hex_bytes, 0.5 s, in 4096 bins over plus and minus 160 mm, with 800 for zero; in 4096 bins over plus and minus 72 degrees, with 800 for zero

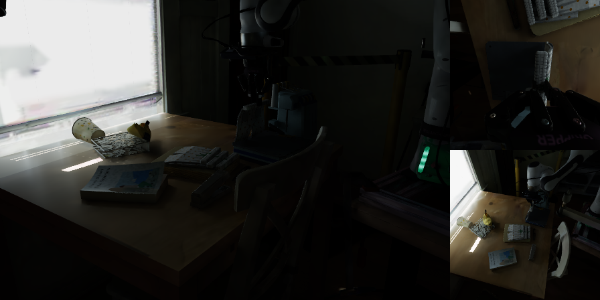R 102 264 1252, 5 100 -2, -76 5 65, 19. Camera 449, 0 33 95, 100 0 0

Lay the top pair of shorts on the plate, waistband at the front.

79F58B9D07FE8087FFFFF
